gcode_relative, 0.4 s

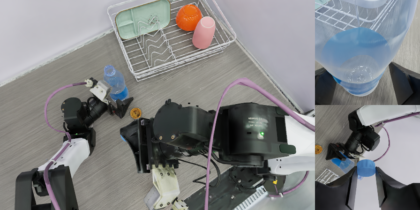R 249 7 299, 34 68 -65, 30 58 76, 31. L 466 -42 51, 30 -94 -13, -95 -31 2, 86. Camera 142 8 758, 28 -18 -94, -53 -85 0

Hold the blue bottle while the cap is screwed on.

T1 G91 G1 X0.0 Y0.0 Z0.0 A0.0 B0.0 C0.0 S0.0
T2 G91 G1 X-0.7 Y0.4 Z-0.7 A0.3 B0.1 C0.1 S86.8
